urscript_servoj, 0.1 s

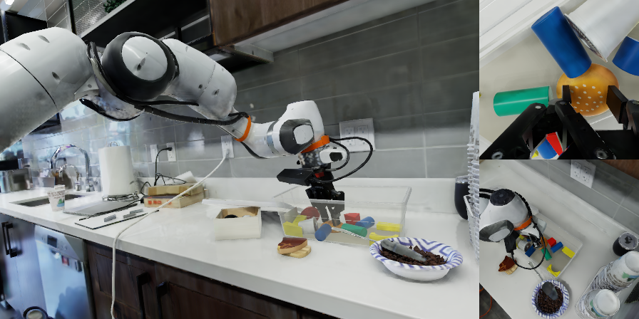R joints -10 52 -11 -69 6 132 12, 772 -241 33, 16 -11 -98, 52 86 -1, 44. Camera 0 -520 279, 80 60 -6, 59 -80 -10
servoj([-0.1672, 0.9092, -0.1850, -1.2018, 0.1012, 2.3013, 0.2138])
rq_move(129)

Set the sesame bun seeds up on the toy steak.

servoj([-0.1660, 0.9282, -0.1882, -1.1851, 0.1049, 2.3165, 0.2324])
rq_move(84)
